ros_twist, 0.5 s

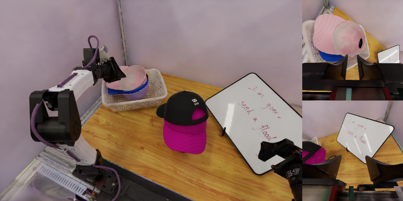R 262 -278 236, 98 6 -21, 0 -96 -29, 85. L 412 401 217, 87 -5 -48, 25 -80 54, 29. Camera -121 -4 732, 62 28 -73, 41 -91 -1

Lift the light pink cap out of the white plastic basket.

right_twist: {linear: {x: 0.000, y: 0.000, z: 0.000}, angular: {x: 0.00, y: 0.00, z: 0.00}}
right_gripper: {position: 0.085}
left_twist: {linear: {x: 0.002, y: -0.035, z: -0.011}, angular: {x: 0.47, y: 0.04, z: -0.50}}
left_gripper: {position: 0.030}
